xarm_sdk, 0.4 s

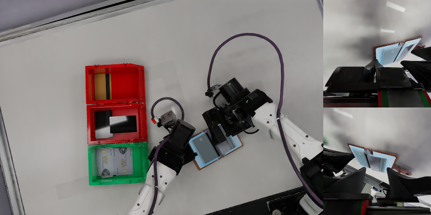R 271 -130 35, -14 35 -93, 18 -91 -37, 68. L 244 -15 15, 7 -33 -94, 21 -92 34, 0. Camera 294 66 1162, 10 -3 -99, -27 -96 0
right.set_servo_cartesian([271.2, -130.4, 35.4, -158.3, 3.6, 12.4])
right.set_gripper_position(676)
left.set_servo_cartesian([243.6, -14.8, 14.7, 160.3, 0.5, 12.7])
left.set_gripper_position(0)

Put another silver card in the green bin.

right.set_servo_cartesian([271.6, -118.8, 61.2, -154.2, 1.1, 14.1])
right.set_gripper_position(674)
left.set_servo_cartesian([246.4, -16.0, 6.7, 160.0, -0.3, 12.9])
